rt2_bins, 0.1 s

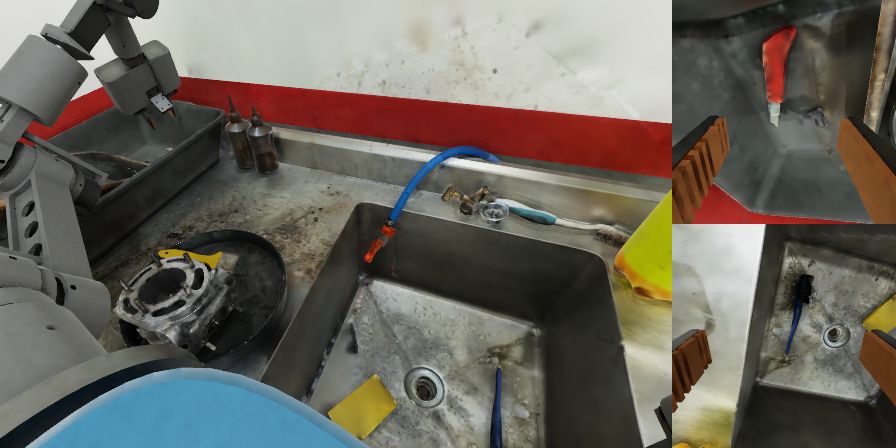R 311 -178 433, 0 0 -100, -43 90 0, 68. L 417 791 469, 17 35 -92, -99 8 -15, 47. Base. Head 35 46. Camera 94 36 788, 56 45 -70, 58 -81 -6

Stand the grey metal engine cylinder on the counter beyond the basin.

0 128 128 128 128 128 128 0 116 114 137 122 126 132 83 128 128 128 128 128
